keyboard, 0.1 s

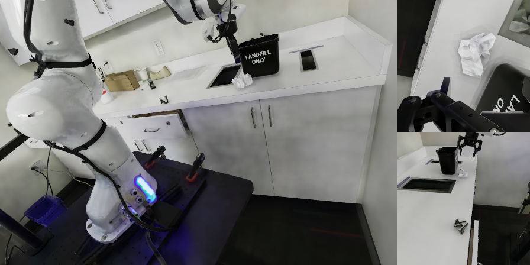R 102 227 901, 9 97 22, -2 -22 98, 87. Camera 374, -16 51 84, 95 30 0

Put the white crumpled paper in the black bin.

> d1 f10 w3
